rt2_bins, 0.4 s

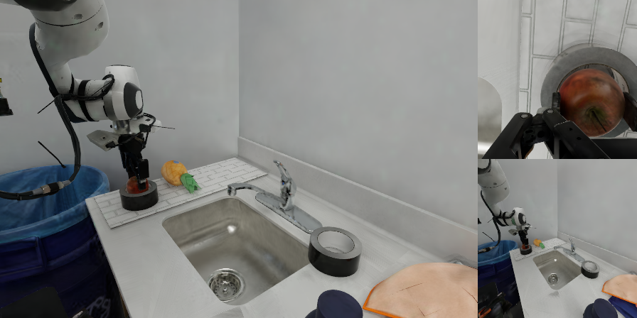R 476 420 72, -2 -1 -100, 3 100 -2, 63. Camera 165 -341 455, 65 66 -37, 71 -70 -1

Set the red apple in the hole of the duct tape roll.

0 128 128 128 128 128 128 190
